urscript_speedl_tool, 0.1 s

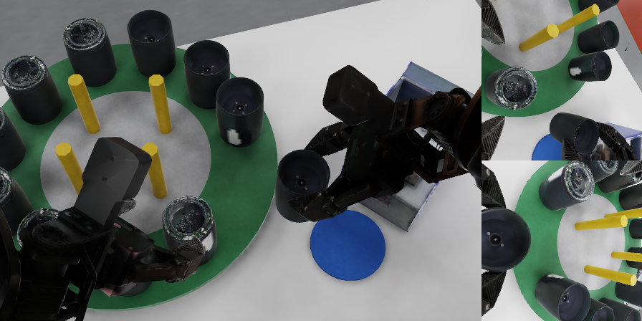R 76 729 388, -61 77 18, 28 0 96, 69. L -91 696 312, 34 75 56, 85 1 -53, 87. Camera 838, 0 87 50, 100 0 0

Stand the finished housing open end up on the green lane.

speedl(in_tool([0.028, 0.013, 0.019, 0.00, 0.00, 0.00]), a=5) # right
rq_move(131) # right
speedl(in_tool([-0.007, 0.011, 0.008, -0.18, -0.03, 0.20]), a=5) # left
rq_move(19) # left
